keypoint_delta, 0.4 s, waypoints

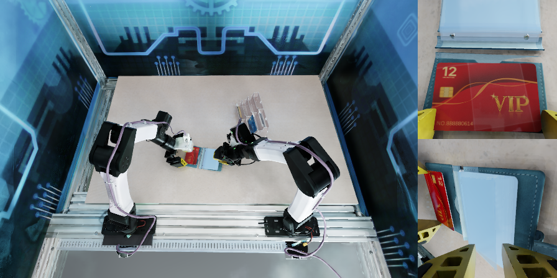R 29 918 427, -66 75 11, 73 67 -14, 21. L -109 939 461, 63 77 -10, -16 0 -99, 84. Camera 953, -1 87 50, 100 1 0

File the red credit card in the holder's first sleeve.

R502497499495495500501502500 L499501499500502511498502489
